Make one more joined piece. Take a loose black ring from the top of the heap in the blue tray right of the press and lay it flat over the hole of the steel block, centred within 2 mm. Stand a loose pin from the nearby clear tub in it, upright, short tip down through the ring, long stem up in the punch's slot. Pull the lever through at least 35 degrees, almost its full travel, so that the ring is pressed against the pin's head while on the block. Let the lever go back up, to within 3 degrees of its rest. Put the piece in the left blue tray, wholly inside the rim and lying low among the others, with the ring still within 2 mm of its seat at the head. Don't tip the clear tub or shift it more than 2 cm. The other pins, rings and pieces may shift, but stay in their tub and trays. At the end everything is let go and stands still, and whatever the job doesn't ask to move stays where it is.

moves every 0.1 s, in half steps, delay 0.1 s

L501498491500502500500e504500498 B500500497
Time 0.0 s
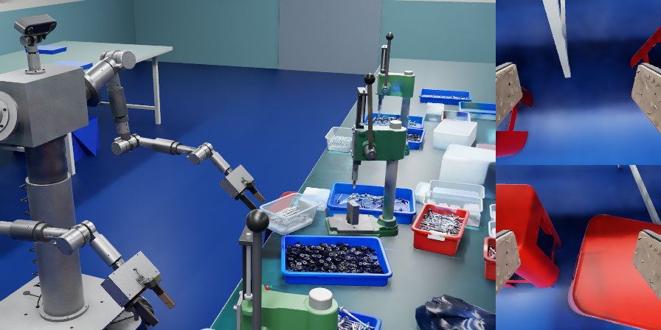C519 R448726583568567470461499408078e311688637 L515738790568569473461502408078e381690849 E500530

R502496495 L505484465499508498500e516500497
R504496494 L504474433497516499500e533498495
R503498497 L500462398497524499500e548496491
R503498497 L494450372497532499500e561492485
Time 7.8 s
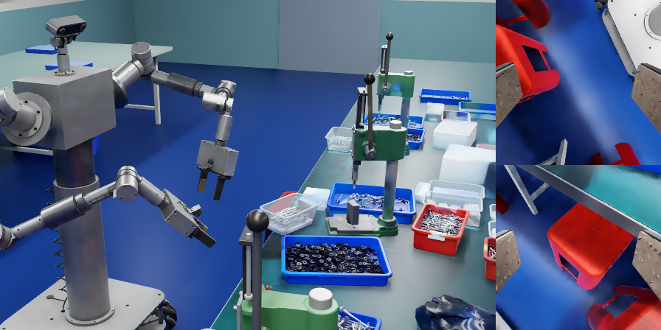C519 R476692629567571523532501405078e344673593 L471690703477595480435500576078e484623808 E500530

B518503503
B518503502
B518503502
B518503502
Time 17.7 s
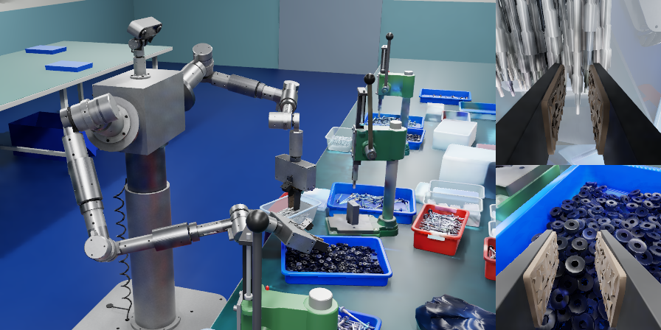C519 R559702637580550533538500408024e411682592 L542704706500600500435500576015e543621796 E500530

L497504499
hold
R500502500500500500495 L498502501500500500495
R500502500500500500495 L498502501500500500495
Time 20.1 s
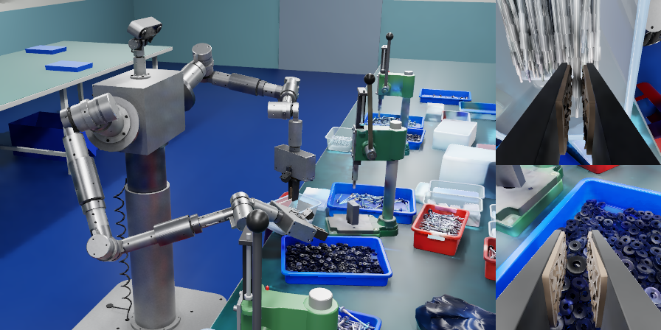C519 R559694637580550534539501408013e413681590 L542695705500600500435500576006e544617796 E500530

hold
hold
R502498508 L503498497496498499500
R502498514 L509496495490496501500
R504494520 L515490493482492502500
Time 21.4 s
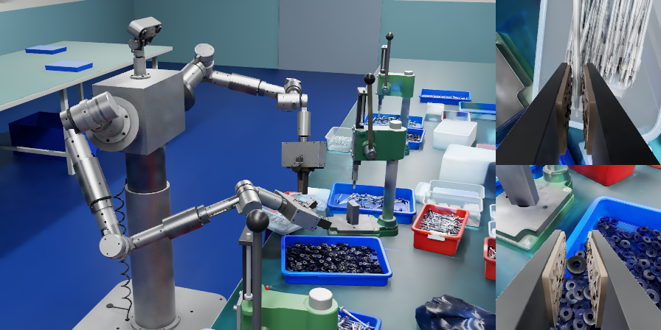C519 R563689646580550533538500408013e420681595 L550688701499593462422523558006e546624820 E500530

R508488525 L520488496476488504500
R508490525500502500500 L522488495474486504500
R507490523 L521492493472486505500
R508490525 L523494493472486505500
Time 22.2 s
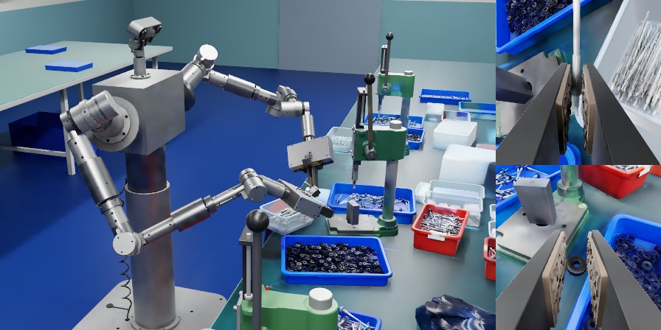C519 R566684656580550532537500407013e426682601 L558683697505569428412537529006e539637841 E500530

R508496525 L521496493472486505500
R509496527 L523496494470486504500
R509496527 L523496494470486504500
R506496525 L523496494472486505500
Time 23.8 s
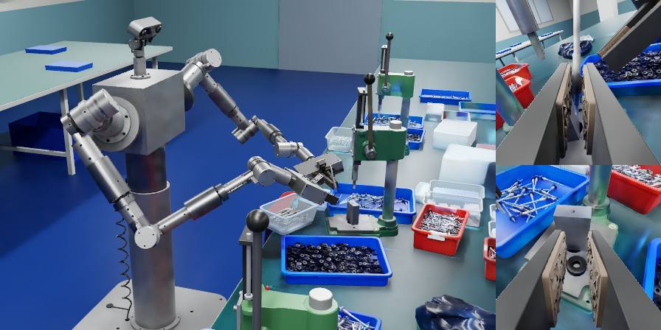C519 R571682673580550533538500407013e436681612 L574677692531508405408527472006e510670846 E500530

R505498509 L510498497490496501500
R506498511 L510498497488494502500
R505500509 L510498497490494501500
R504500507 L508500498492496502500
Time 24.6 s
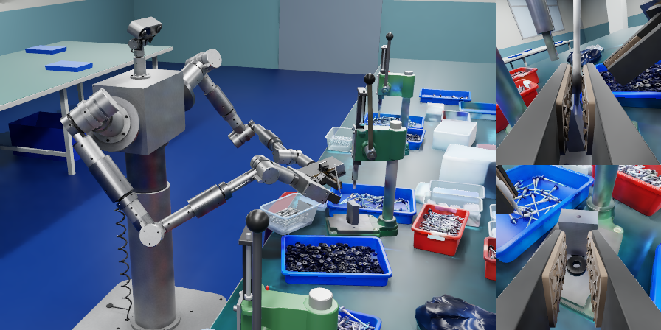C519 R574682676580550532537500407013e438681614 L577677691536499407409523465006e507674843 E500530

R508502504 L508500498
R508502504 L508500499
R505500503 L506500500498498501500
R505500503 L506502498
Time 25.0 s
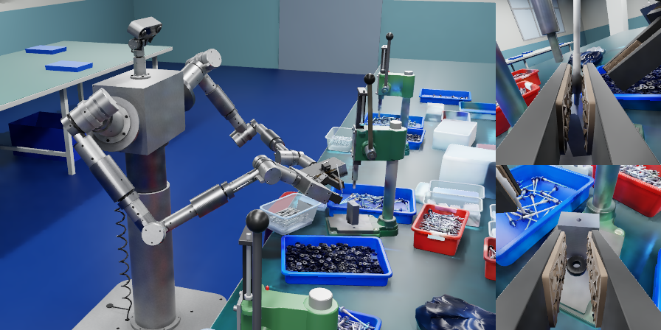C519 R575682676580550532537500407013e439680615 L579677691536498407410523464006e509673842 E500530

R506502504 L506502498
R508502504 L506502500
R505502503 L504500499
hold
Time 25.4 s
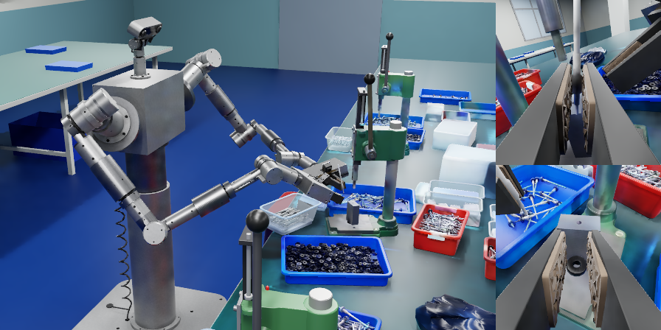C519 R576683677580550532537500407013e440680615 L580677690537497407410523464006e509673842 E500530

Le508494504
Le508494504
hold
hold
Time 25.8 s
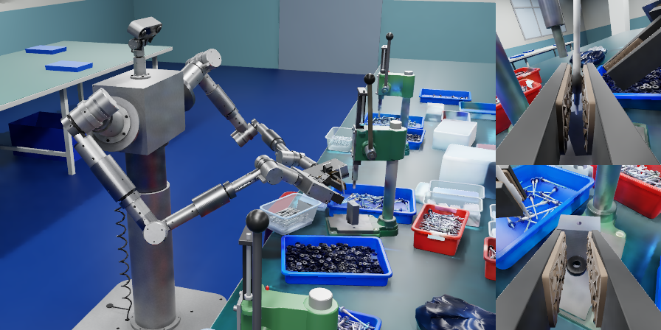C519 R576683677580550532537500407013e440680615 L580678690537498407410522464006e510672842 E500530

hold
hold
hold
hold
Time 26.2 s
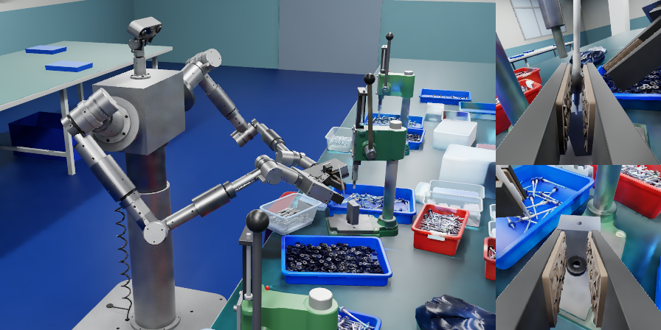C519 R576683677580550532537500407013e440680615 L580677690537497407410522463006e510672842 E500530

hold
R505500503
R511500503
R518498505
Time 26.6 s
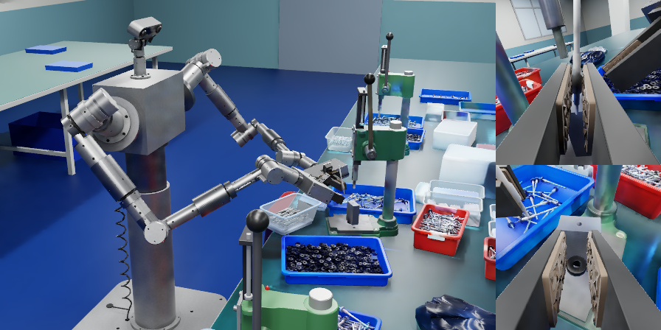C519 R577683677580550532537500407013e441680615 L580677690537497407410522463006e510672842 E500530

R523498507
R524498509
R524498509
R524500509
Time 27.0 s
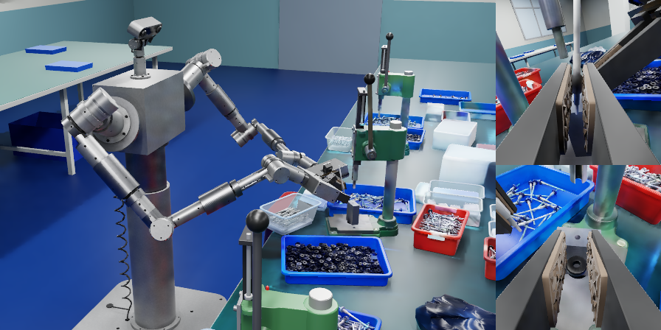C519 R582683679580550532537500407013e444678617 L580677690537497407410522463006e510672842 E500530

R522502510
R520504508
R520504508
R515502508
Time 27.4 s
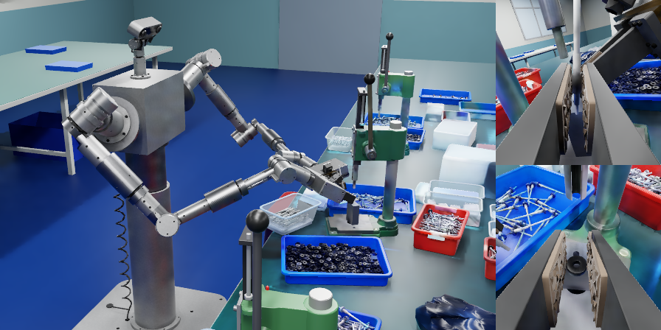C519 R587684680580550532537500407013e448676619 L580677690537497407410522463006e510672842 E500530

R513502506
R508502506
R506502504
hold
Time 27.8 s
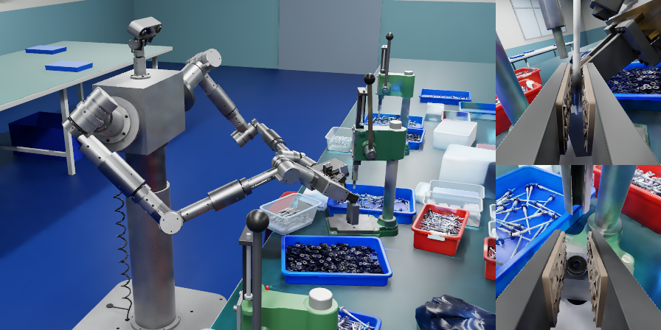C519 R589684682580550532537500407013e450675620 L580677690537497407410522463006e510672842 E500530

hold
R500500500501500502514
R500500500501500502511
hold
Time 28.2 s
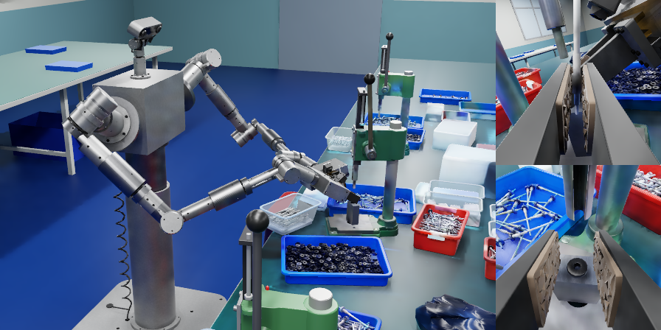C519 R589684682580550532537500407024e450675620 L580677690537497407410522463006e510672842 E500530

hold
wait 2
R494500496
R489500491
R484500489
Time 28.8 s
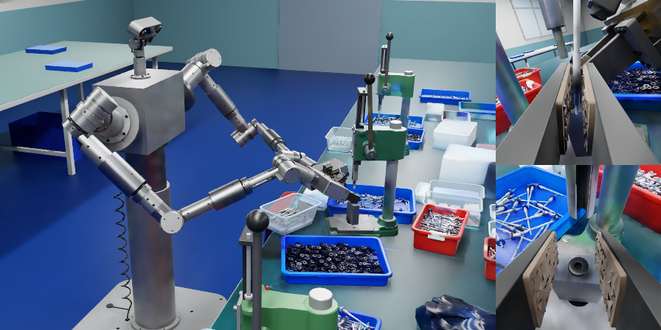C519 R589683682580550533538500407024e450675620 L580677690537497407410522463006e510672842 E500530

R478496490499500498500
R475500489503500491500
R475500489506500485500
R475500489507500483500 L503500495
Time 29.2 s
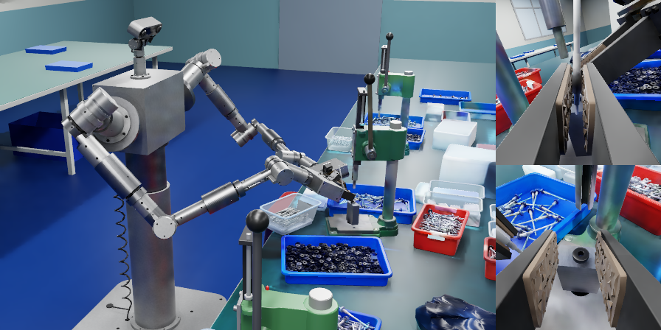C519 R584682681582546534538500407024e444678618 L580677690537497407410522463006e510672842 E500530

R475502489508500479500 L503500491
R477504488508500480540 L503500484502498499500
R478506490507500483540 L506504481
R485506492505500490535 L504504486
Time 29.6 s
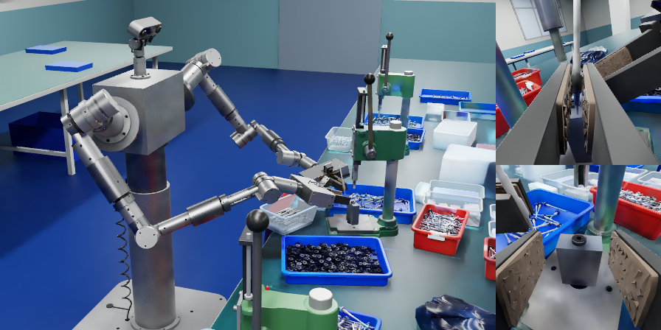C519 R580682678588531536538500408054e433683614 L581677688537498407410523463006e509673839 E500530

R485504494505500490514 L502500487500498500500e485516480
R483502493505500488500 L503502484e479520473
R485502492505500488500 L504504486500496500500
R487504492505500490500 L505504488
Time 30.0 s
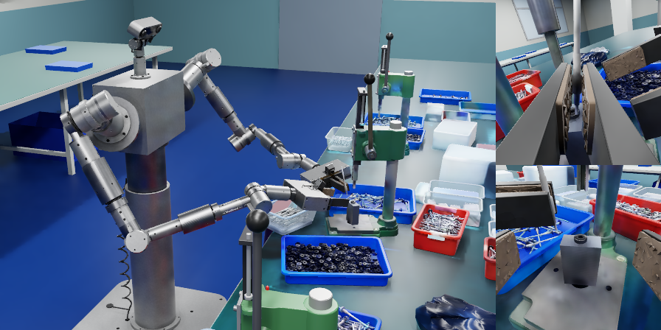C519 R576682677590522537538500408078e427685611 L582677685539498408411523462006e507676834 E500530

R487506494505500490500 L503500489e505500490
R487504494503500491500 L503502489e510496492
R490504495502500493500 L503502491
R494504496503500495500 L502498493
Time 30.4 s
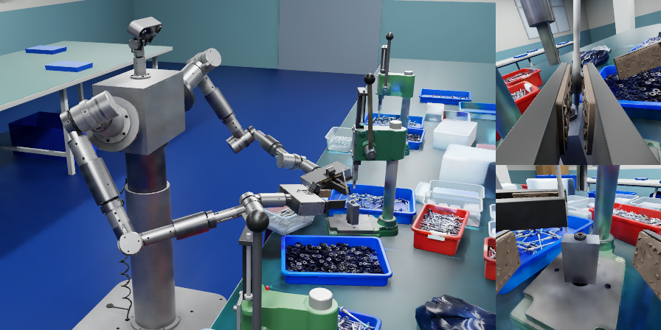C519 R574682676591514538538500408078e423685607 L583678683540498408411523461006e506677831 E500530

R492502496503500495500 L502500493
R492500496503500495500 L502502493
R492502496502500493500 L503502495
R492502496502500493500 L503502495
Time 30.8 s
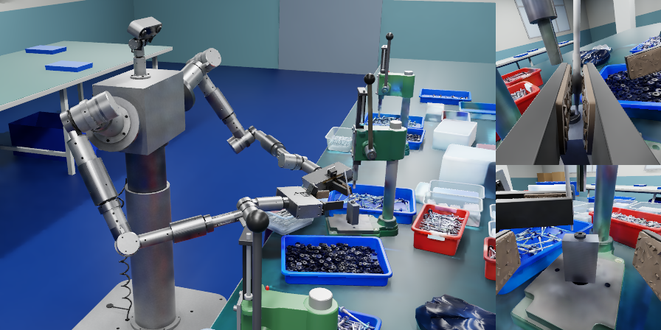C519 R572682676592509538538501408078e421685605 L584678682540498408411524461006e507677830 E500530

R492502496503500495500 L500500494
R492502496503500495500 L500500494
R495502497 L501500496
R495502497501500496500 L503502497
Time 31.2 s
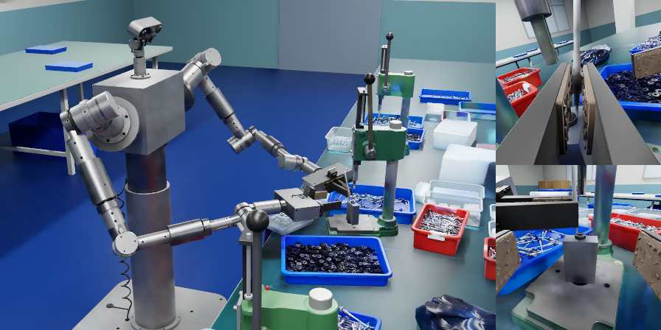C519 R571682675592505538538500408078e420685602 L584679680540498408411523461006e508676829 E500530

R492500496502500493500 L508502498
R492500496503500495500 L510500499
R495500497 L506500500
L504500499
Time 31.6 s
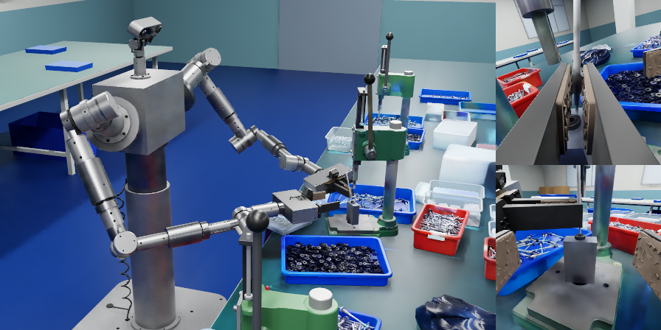C519 R569682674592501538538500408078e419684600 L585679680540498408411524461006e509676829 E500530

L504500499
hold
hold
hold
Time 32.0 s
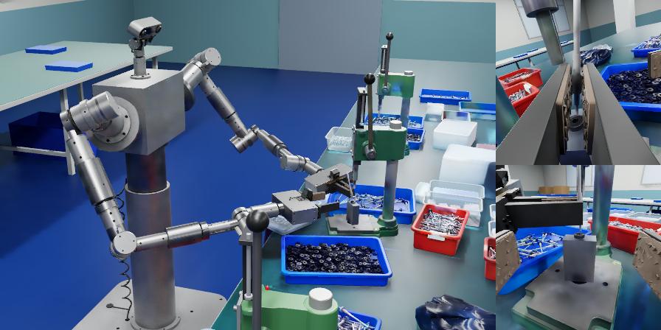C519 R569682674592501538538500408078e419684600 L585679680540498408411524461006e510675829 E500530

hold
L500502500
L501504502
L503504503503500501500
L506504504
L501508502
L498508501
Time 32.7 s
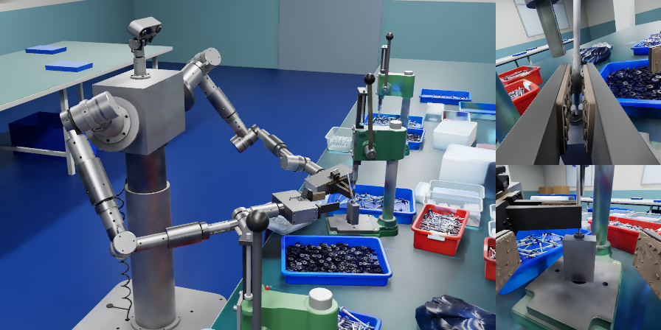C519 R569682674592501538538500408078e419684600 L586680680540499408411524461006e510675829 E500530

L499504498499498503500e492506494
L502502499e494504496
L503504501497500505500
L503504501497500505500
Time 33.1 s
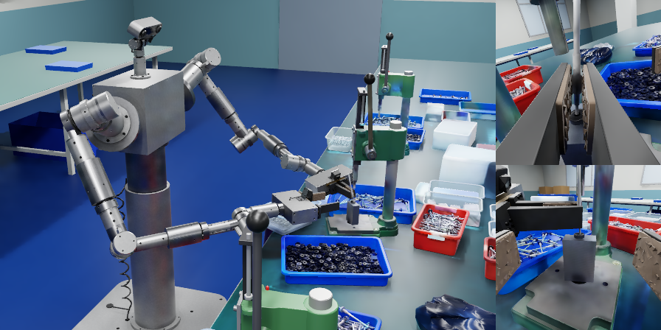C519 R569682674592501538538500408078e419684600 L586680680541499409411522460006e510675829 E500530

L503504501498500507500
L502506499497500509500
L502504499495500512500
L502500499496500514500
